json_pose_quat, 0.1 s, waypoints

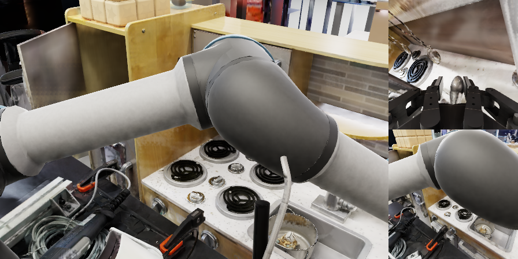R 800 -278 74, 38 75 -54, 52 -66 -54, 32. Camera -23 -475 656, 63 60 -49, 69 -73 0
{"arm": {"position": [0.800, -0.278, 0.074], "rotation": [0.375, -0.861, -0.173, -0.296], "gripper": 0.032}}

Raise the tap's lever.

{"arm": {"position": [0.779, -0.281, 0.090], "rotation": [0.287, -0.831, -0.321, -0.352]}}
